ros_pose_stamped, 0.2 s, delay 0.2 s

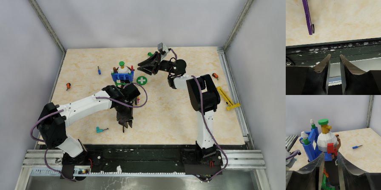R 414 -1 241, 8 96 26, 99 -5 -13, 24. L 144 58 104, -3 -16 -99, 3 -99 16, 19. Camera -158 -46 946, 49 4 -87, 1 -100 -4
right_pose: {position: {x: 0.4139, y: -0.0008, z: 0.2412}, orientation: {x: -0.475, y: -0.382, z: -0.548, w: 0.574}}
right_gripper: {position: 0.0236}
left_pose: {position: {x: 0.1439, y: 0.0585, z: 0.1043}, orientation: {x: 0.997, y: 0.014, z: -0.014, w: 0.081}}
left_gripper: {position: 0.0186}

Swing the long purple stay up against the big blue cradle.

right_pose: {position: {x: 0.4137, y: -0.0008, z: 0.2411}, orientation: {x: -0.475, y: -0.382, z: -0.547, w: 0.574}}
right_gripper: {position: 0.0222}
left_pose: {position: {x: 0.1470, y: 0.0957, z: 0.0610}, orientation: {x: 1.000, y: -0.014, z: -0.010, w: 0.002}}
left_gripper: {position: 0.0190}
